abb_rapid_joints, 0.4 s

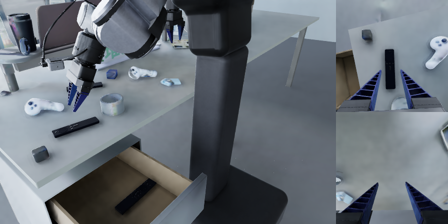R joints -57 -62 55 -95 -76 84 -49, 366 -270 371, 0 -1 -100, 5 -100 1, 71. L joints 19 55 -3 -132 20 95 -14, 198 470 345, 13 49 -86, 97 -25 0, 51. Camera -506 823 754, 55 -66 -51, -76 -65 0
T_ROB_R: MoveAbsJ [-57.2,-62.1,55.1,-94.6,-75.8,83.8,-49.0], vmax, fine, tool0;
T_ROB_R: g_MoveTo 70.9;
T_ROB_L: MoveAbsJ [18.6,54.9,-2.6,-131.6,19.9,94.8,-13.8], vmax, fine, tool0;
T_ROB_L: g_MoveTo 51.1;

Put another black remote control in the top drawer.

T_ROB_R: MoveAbsJ [-57.2,-62.2,55.0,-94.6,-75.9,83.8,-49.0], vmax, fine, tool0;
T_ROB_R: g_MoveTo 71.5;
T_ROB_L: MoveAbsJ [18.8,54.0,-4.2,-129.7,17.9,92.4,-14.0], vmax, fine, tool0;
T_ROB_L: g_MoveTo 69.8;
